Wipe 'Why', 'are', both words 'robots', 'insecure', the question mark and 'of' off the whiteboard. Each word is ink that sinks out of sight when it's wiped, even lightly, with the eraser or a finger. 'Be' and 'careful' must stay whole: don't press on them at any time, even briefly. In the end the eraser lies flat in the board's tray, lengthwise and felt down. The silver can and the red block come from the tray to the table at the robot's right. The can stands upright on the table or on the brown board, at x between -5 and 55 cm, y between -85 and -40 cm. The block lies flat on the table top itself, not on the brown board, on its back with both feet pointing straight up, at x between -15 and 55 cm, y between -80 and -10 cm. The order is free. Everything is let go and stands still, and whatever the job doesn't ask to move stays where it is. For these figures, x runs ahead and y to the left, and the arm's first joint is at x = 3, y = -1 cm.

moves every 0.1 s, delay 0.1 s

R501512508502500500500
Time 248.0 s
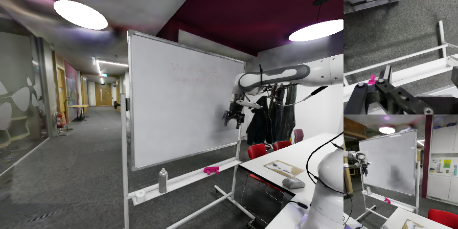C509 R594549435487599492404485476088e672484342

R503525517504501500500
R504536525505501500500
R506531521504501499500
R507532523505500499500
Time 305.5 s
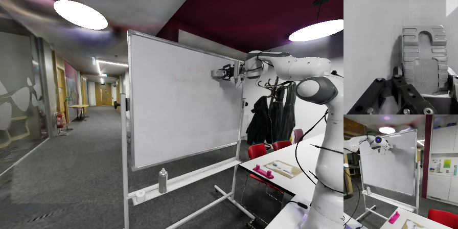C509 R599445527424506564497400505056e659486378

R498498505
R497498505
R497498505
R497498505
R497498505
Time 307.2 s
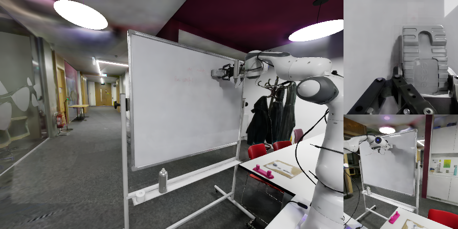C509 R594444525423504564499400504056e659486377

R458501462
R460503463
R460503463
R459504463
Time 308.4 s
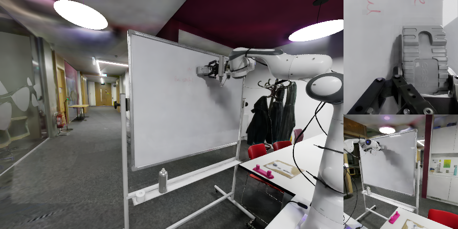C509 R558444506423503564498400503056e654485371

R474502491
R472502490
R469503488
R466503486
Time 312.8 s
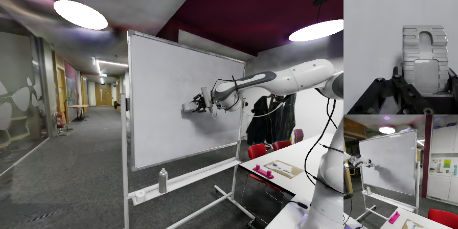C509 R532520470428544554478412543056e656483359

R502519481499500498490
R502515483
R502512484500501499490
R502510485
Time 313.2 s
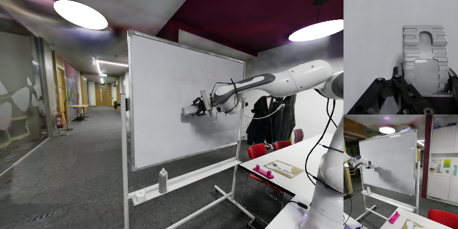C509 R531525469429547552476414545056e655483359

R502509485500501499490
R503509486
R503508486
R504506487501500499490
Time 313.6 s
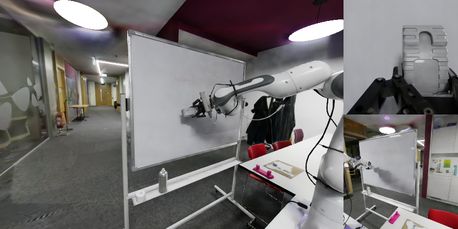C509 R531528468429548552476415547056e655483360

R504503487
R504501488
R504499488
R503499487
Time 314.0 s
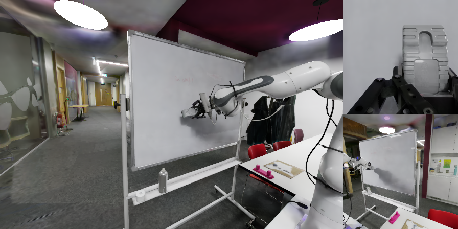C509 R530529467429549551476415548056e655483359

R504499487
R504499488
R505498491
R505498494
R504498497
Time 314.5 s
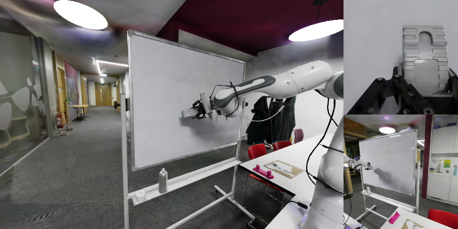C509 R531530465429548552476415547056e655483358

R502499499
hold
hold
R499501502
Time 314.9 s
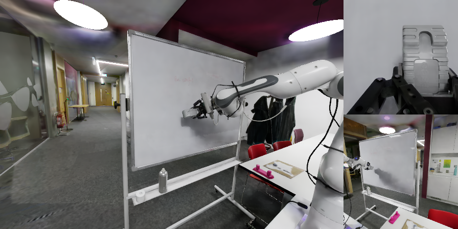C509 R532529464430548552476415546056e656483357

R499500502
R499500502
R498500502
R498500502
R498501501
R498501501
R499516500498500498490
R499531499496500497490
R500544498493500496490
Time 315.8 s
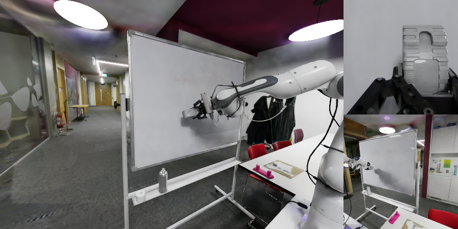C509 R532531464430549552475415547056e656483357

R500538498494500497490
R500539497493500497490
R500540496493499497490
R500545494493499497490
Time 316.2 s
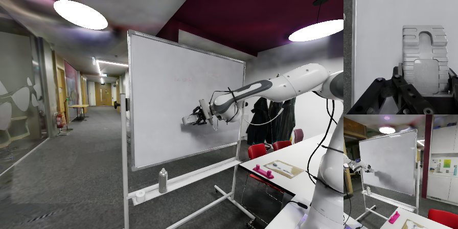C509 R532544465433556549472420553056e653484361

R499537494494498497490
R499539494494498497490
R500540495494498496490
R500546495493498496490
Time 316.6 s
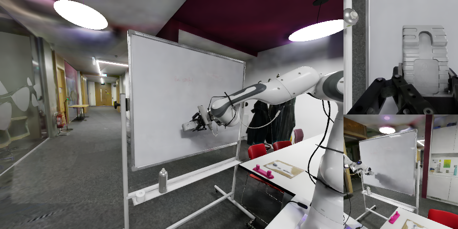C509 R533556464435561545470425559056e650484364

R500538496495498496490
R500539496494498496490
R499541496494498496490
R499545495493498496490
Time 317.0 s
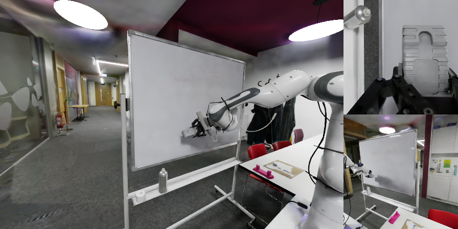C509 R533569463437566541468430564056e647486368

R499537496494497497490
R498539496494497497490
R497540497494497497490
R495543498493497497490
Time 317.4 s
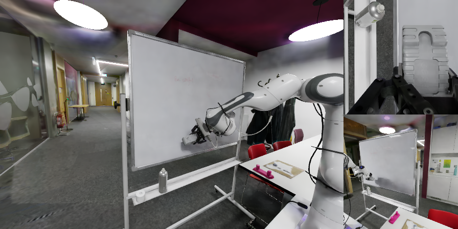C509 R535581463440571537465436568056e644487373

R494535499494497497490
R493536501494498497490
R492538502494498497490
R492544502493498497490
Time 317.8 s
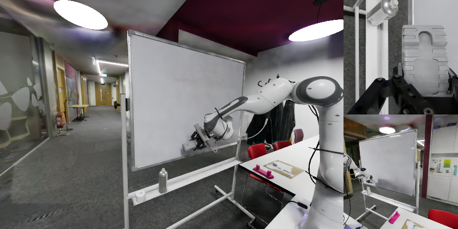C509 R535592462443575532463441572056e640490377

R492536501494498498490
R491538502494498498490
R491540503493497498490
R492544504492497497490
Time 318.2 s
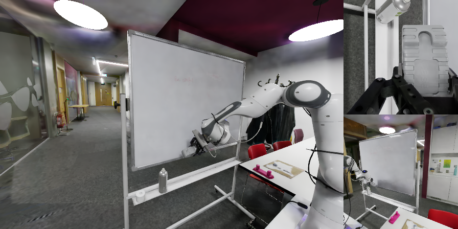C509 R535605462446580527461448576056e635494383

R493536505494497498490
R492537506494498497490
R490540505494497497490
R490544505493497497490
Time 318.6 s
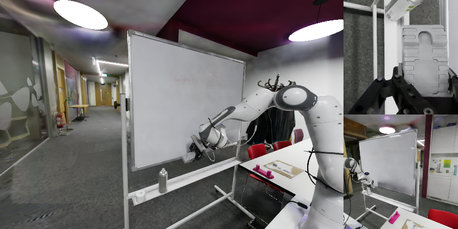C509 R535617463448583521459455579056e631498389

R490537504494498498490
R490539505494498497490
R489541505494498497490
R489545505493499496490
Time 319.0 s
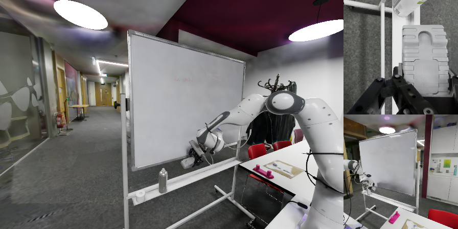C509 R534628464450585515457460581056e627503394

R490537504494499497490
R489539505494499497490
R489541506494499497490
R488545508493499497490
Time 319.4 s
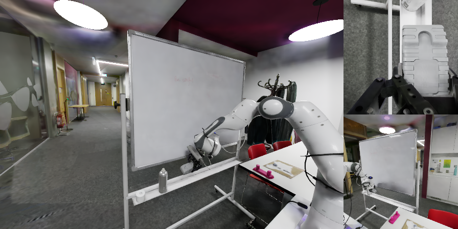C509 R534641466454588509456468584056e622511399

R489535507495499498490
R487536511496499498490
R485538514497499499490
R484536514
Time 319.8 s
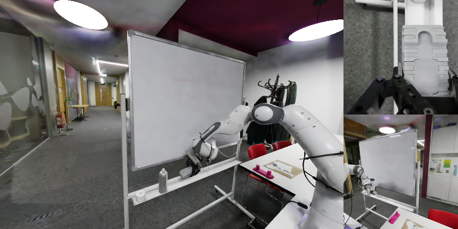C509 R532652468456589505456473585056e618519404

R483536516
R483534516
R484529515
R485524514
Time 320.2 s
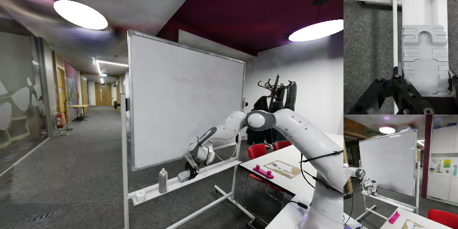C509 R530662473456590505456474586056e615528408

R487517510
R489514506
R490513503
R491512501
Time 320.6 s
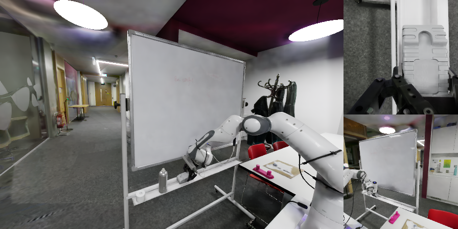C509 R528666476456589505456474586056e613534410

R493509500500497499490
R493509500500497499490
R494509500
R494510500
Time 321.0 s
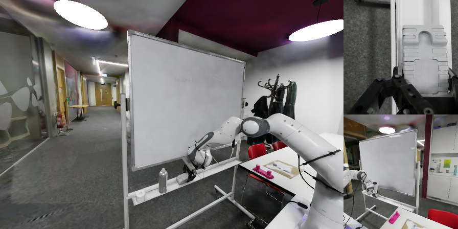C509 R528669476456590505456474586056e612536410

R494510499
R494508499
R495505499
R495503499
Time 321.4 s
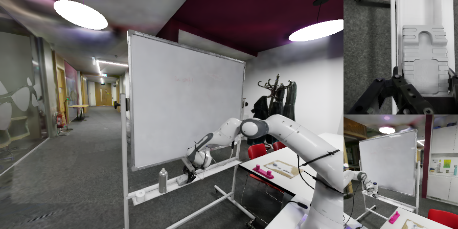C509 R528671477456590504456474586056e612538411

R495502498
R495502498
R495502498
R496501498
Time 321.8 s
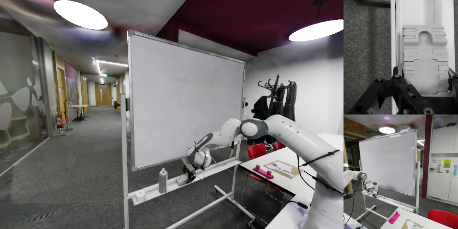C509 R527671476456590504455474586056e611538411

R497501498
hold
hold
hold
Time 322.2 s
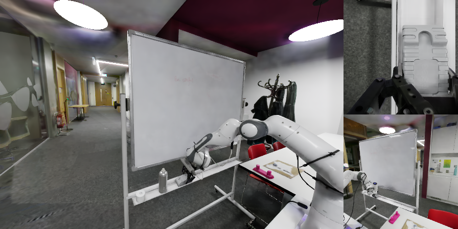C509 R526671476456590504454474585056e610539410

hold
R501500500500500500533
R501499500500500500533
R501499500500500500533
